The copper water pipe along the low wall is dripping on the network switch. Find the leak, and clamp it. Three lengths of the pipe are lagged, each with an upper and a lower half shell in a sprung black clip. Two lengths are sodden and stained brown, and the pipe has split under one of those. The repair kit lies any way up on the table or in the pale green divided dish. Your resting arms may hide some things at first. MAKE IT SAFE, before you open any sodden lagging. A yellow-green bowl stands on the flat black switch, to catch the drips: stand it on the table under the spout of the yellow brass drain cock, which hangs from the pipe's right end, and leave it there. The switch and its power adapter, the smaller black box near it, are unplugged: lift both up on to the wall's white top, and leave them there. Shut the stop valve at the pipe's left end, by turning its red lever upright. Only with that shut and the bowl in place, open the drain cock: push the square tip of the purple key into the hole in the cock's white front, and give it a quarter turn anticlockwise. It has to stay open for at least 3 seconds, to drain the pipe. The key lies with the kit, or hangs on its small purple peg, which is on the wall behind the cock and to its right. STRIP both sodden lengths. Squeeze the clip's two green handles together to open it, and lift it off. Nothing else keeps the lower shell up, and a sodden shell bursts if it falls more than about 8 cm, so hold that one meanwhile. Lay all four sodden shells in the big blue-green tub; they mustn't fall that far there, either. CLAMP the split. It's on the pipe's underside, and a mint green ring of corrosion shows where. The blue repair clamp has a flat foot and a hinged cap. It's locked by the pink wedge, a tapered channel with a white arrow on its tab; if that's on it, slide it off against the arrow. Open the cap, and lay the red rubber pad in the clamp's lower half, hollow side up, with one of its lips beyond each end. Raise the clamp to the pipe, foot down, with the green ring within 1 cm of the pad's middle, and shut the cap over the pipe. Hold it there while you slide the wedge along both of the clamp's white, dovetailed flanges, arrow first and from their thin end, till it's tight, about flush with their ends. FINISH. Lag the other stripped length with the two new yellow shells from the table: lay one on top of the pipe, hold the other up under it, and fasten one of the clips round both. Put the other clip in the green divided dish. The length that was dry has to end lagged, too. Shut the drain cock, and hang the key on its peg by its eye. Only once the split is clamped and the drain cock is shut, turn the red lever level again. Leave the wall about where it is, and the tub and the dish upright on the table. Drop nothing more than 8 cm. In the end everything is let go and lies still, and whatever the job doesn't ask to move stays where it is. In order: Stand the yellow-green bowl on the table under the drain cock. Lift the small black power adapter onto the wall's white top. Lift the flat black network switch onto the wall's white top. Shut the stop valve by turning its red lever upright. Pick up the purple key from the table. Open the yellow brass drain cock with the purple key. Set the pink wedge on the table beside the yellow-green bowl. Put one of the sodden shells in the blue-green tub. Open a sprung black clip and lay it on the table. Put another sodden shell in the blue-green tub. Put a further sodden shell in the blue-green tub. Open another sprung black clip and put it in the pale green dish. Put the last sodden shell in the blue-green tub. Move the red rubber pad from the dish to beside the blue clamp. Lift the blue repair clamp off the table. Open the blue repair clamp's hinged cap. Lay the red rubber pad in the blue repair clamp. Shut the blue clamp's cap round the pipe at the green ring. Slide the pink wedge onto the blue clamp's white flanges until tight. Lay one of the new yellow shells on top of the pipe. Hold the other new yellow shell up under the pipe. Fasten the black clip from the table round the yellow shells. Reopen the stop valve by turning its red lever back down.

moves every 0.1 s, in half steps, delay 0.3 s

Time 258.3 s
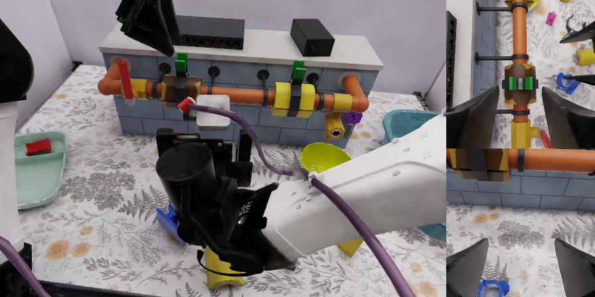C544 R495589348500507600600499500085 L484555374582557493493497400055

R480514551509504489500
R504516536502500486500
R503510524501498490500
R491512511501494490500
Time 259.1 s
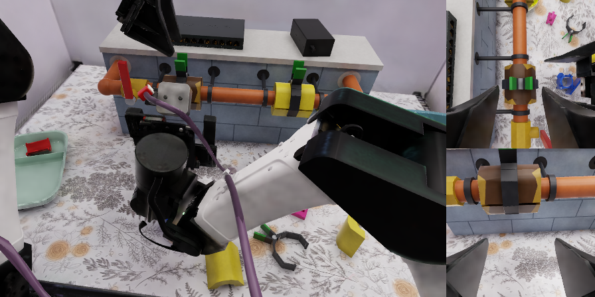C544 R486586359511494599599501489085 L484555374582557493493497400055

R486516504499494492500
R490510501499496494500
R494500501
hold
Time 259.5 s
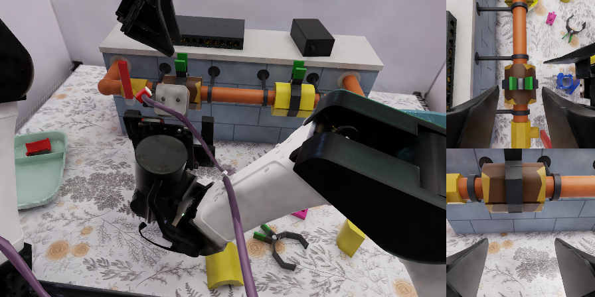C544 R485588359508494599600500491085 L484555374582557493493497400055

hold
hold
hold
hold
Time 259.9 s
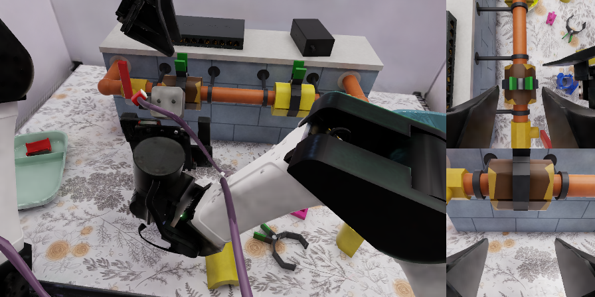C544 R484588359507493600600498493085 L484555374582557493493497400055

hold
R504500518 L502508498502498500500
R504498536 L504516496504498500500
R501496546 L506522497506498499500
R504498554498500500500 L510506501516500496500
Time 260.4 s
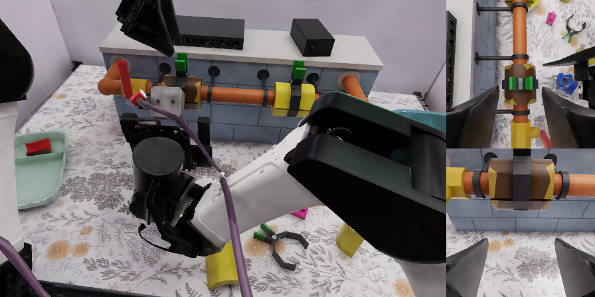C544 R484588359507494600600497493085 L484556374582557493493497400055

R502504550 L513496505520500496500
R499506544 L515496504520500496500
R497506541 L515500504516500498500
R497506541 L515502504516500498500
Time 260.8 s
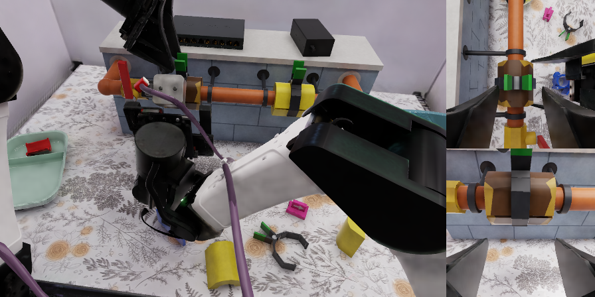C544 R485587366508494599600497492085 L484563373581557491494492401055

R497506530 L511494507514500498500
R498504518 L507488509512500499500
R497506506 L505480509512500499500
R496504502 L503480508510500499500
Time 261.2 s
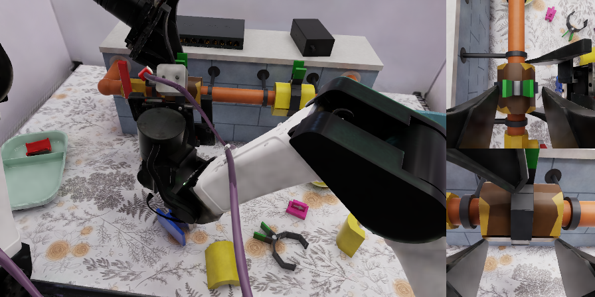C544 R485587372508494600600496492085 L486566373582557491494493400055

L503480506510500499500
L503480506510500499500
L503480506510500499500
L503480506510500499500
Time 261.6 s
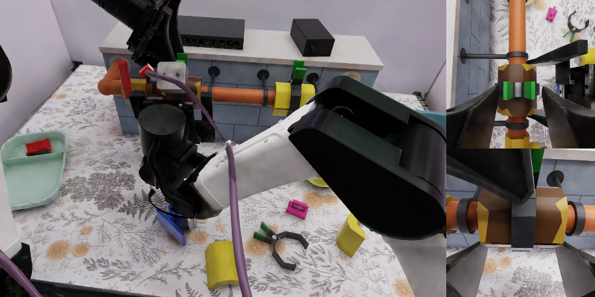C544 R485587373507495600600495493085 L486567373582557492494494400055

L503482506510500499500
L502486504508500501500
L502490502
L500492500
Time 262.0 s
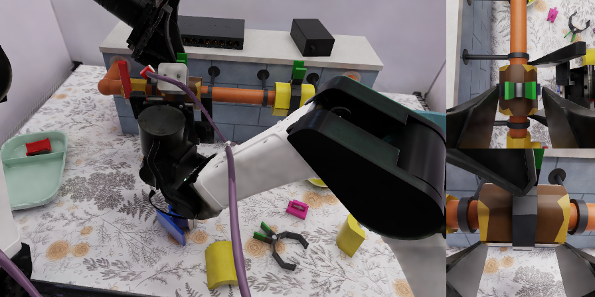C544 R484588373506495600600497493085 L487566373582557492494495400055

L498496500
hold
hold
R502498500500500500460
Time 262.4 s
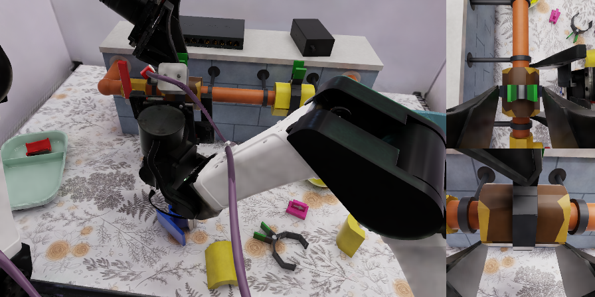C544 R484588373506495600600497493085 L487564374582557493494497400055

R502498500500500500460
R500498500500500500460
R500498498500500500460
R500498498500500500460
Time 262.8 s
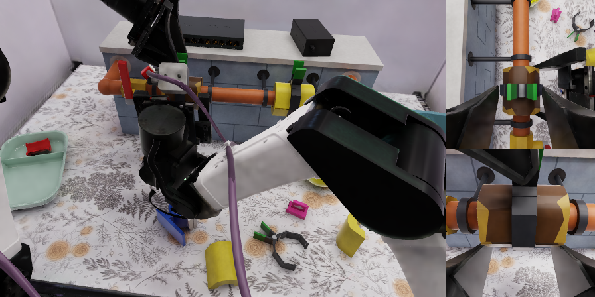C544 R484588373507495600600497493072 L487564374582557494494499400055

R500498500500500500460
hold
hold
hold
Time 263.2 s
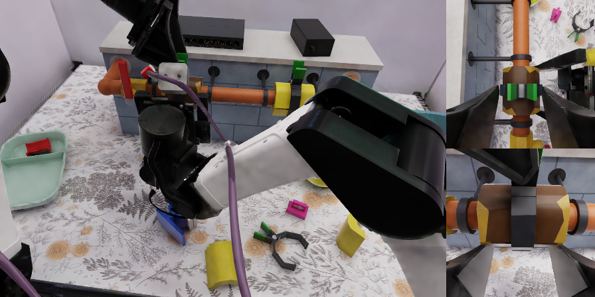C544 R484588373507495600600497493070 L487564374582557494494499400055

hold
L500502500500500500460
L500502500500500500460
L500502500500500500460
L500504498498500500482
L500504500498500500486
L500504500498500500486
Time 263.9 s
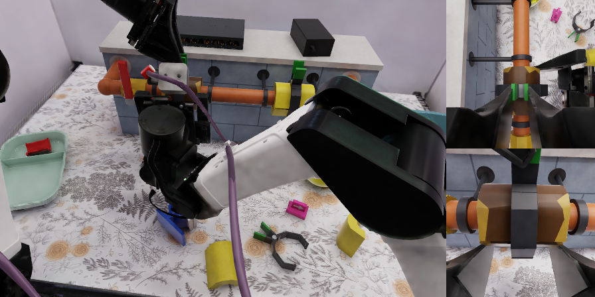C544 R484588373507495600600497493070 L487564374582557495494499400016

L500504500498500500486
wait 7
L500492496504500500490
L499480492510500499490
L501470488516500498490
L500460486522500499490
L500448486530500499490
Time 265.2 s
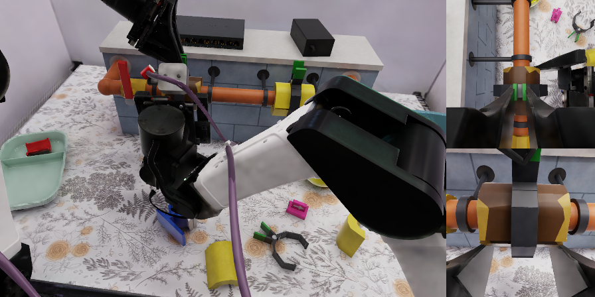C544 R484588373507495600600496493070 L487564374582557495494499400014

L502444484534500498490
L502446484538500498490
L502446484540500497490
L503448488540500497490
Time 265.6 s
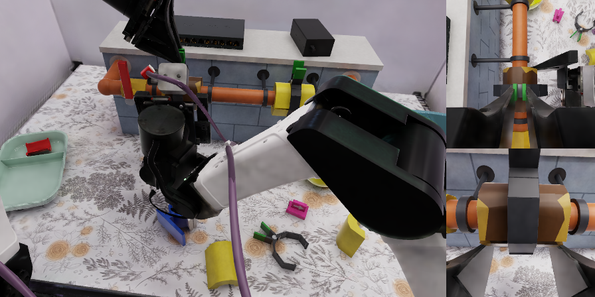C544 R484588373507495600600496493070 L486559372582557499494507400014

L503448492540500497490
R506526495 L504462502530500499490
R511554491500500498490 L505476507520498498490
R509568475 L505488511514500498490
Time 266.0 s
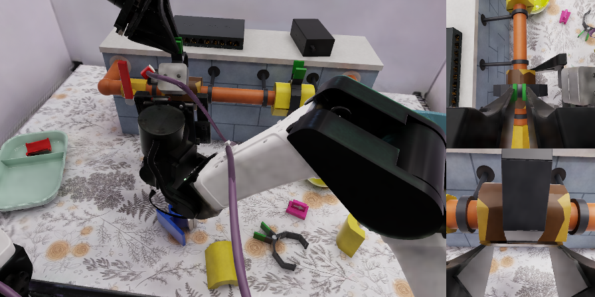C544 R484588373507495600600496493070 L486553367583556508494523403014

R509582457497502494490 L503496512510500499490
R508566427495502494490 L503492508508500499490
R505540401498502498490 L503490506508500499490
R517528385491498495490 L502490504508500499490
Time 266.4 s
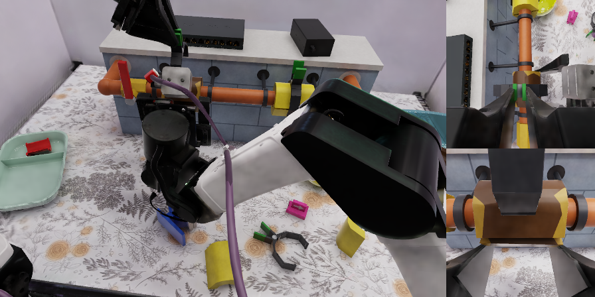C544 R485590373507494600600500493070 L486550367583554512494530405014

R535520383487498493490 L502492502
R562506392477494495490 L502494500
R575494401472492499490
R607500415468496498490 L499498470500498498490
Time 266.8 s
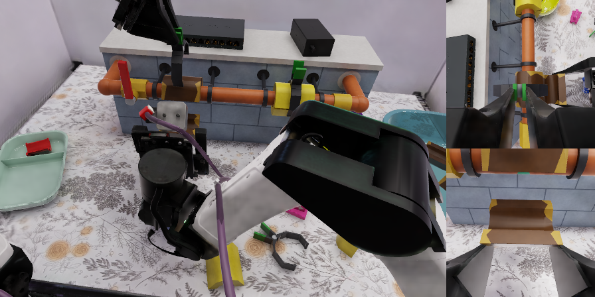C544 R484598360503496600600497497070 L486549368583554513494532405014

R630520425465498494490 L495496440497494494490
R660546437462502486490 L492488392496492486490
R681562445460506482490 L490470364500488480490
R692562450460508481490 L474472366496476480490
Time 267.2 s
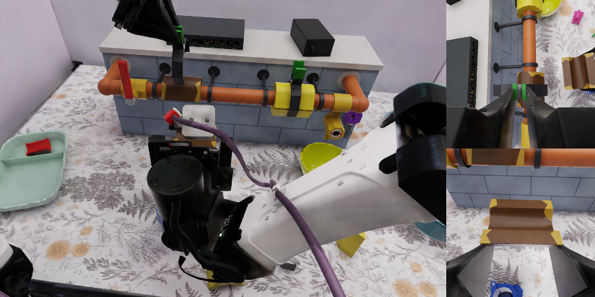C544 R494591346499505600600502501070 L486549366583554514494533406014

R700558453460510482490 L460480384492466483490
R698558451460506481490 L417510427479442492490
R692560450457504479490 L383542459466422500490
R682562453455496475490 L351564481457406507490
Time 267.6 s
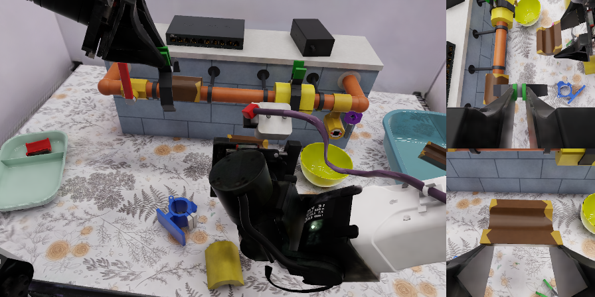C544 R518590339499520598600504500070 L483546343586547519501535406014

R670564456453490473490 L329580485449396512490
R657550464454478471490 L331592487441398515490
R641534468454468471490 L339600486435402514490
R627538467452460471490 L359608498429408510490
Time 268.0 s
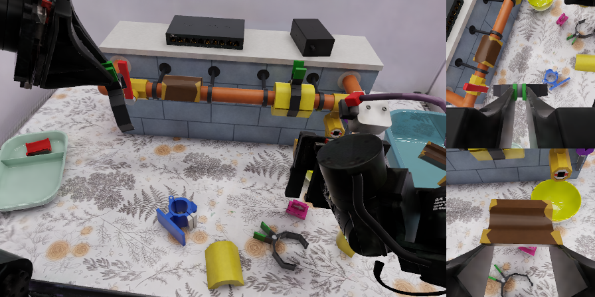C544 R545588335502532595599509495070 L466548334576546545535529411014

R611540465449450476490 L370616511424412507490
R599534472448442482490 L382616526422414505490
R592524481452436489490 L383616534424412505490
R593518499455430495490 L380610540426408506490
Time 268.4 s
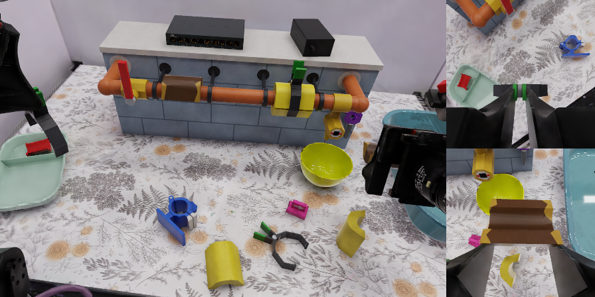C544 R575587334507545589600502491070 L441558334544562565575514435014

R596516513460428499490 L378602540430404508490
R606514528464430500490 L381600548431408510490
R619514537466434500490 L385598551431414512490
R597528539473446497490 L398598560427430510490
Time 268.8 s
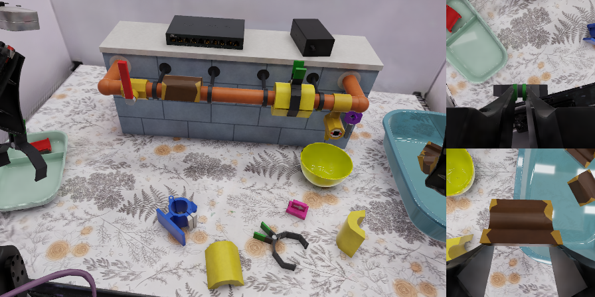C544 R600589332501566575600497501070 L426576339520586548595496468014

R571540536481458494490 L407600569422444507490
R508578521486468502490 L423604567420458501490
R469604514487476510490 L440606553415470496490
R459606513491484511490 L460586523429480494490
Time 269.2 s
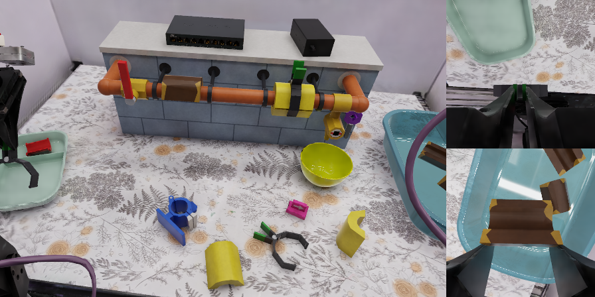C544 R623591341487578561597497524070 L411593348504599515600495505014

R459608511491488511490 L476566499439486495490
R470598503495492509490 L489548477451490496490
R480588500497496506490 L494540479457494497490
R479590494497498506490 L495546478461496496490
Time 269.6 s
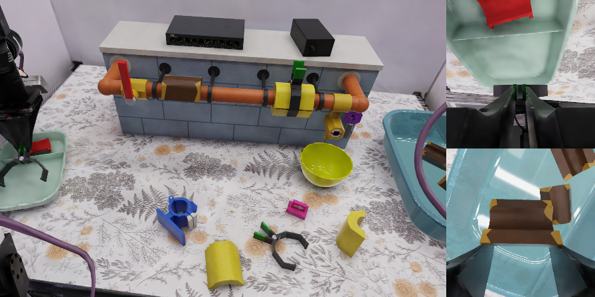C544 R623602344481581556594499533070 L403612363506598483598497519014

R477592493497498506490 L497552478461498494490
R482580498497498506490 L497534474469498495490
R486568502497498506490 L497512474475498497490
R486548504497498506490 L497502478482498498490
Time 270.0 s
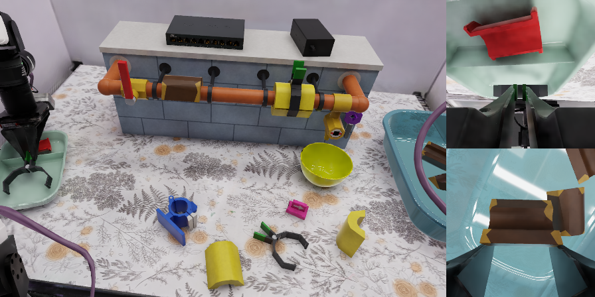C544 R622611345480581556594499535070 L402619364508596472598498522014

R481536496497498506490 L498502480484498498490
R475532489495498509490 L500502480484498498490
R470530483493498509490 L499502478484498498490
R468532482491498511490 L500500480486498498490
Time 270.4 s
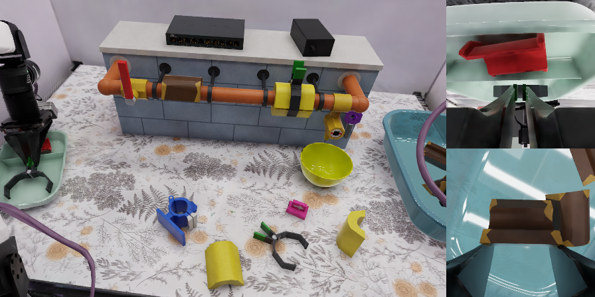C544 R624618347482580557594497534070 L402623363509593465598499522013

R468530482491498511490 L500498482488500499490
R472526483491498511490 L501496488494500499490
R481518488495498509490 L499494492
R489510491497498506490 L500494496
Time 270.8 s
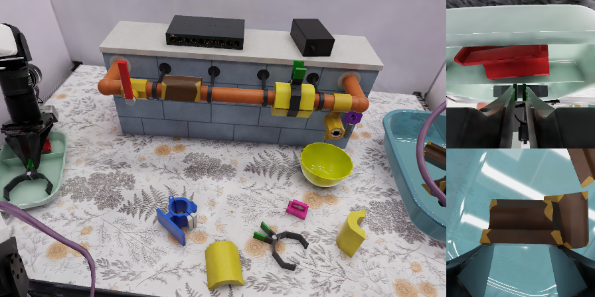C544 R623619347482580558594497534070 L402624362510592461597499522013

R491506495 L500496498
R494500497 L498496498
R496500496
hold
